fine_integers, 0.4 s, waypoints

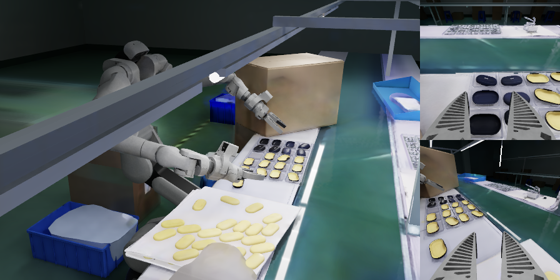R 626 -241 134, 50 77 -39, 84 -54 2, 53. L 592 437 102, 78 1 -62, 1 -100 0, 90. Camera 971 -1660 803, -33 88 -34, 94 35 0
62594,-24115,13366,-19719,-10975,-13215,5349,59172,43712,10152,-28269,-220,-13648,9020

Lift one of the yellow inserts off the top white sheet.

63969,-31306,8826,-20138,-10895,-12901,5432,59178,43711,10143,-28275,-209,-13656,8991
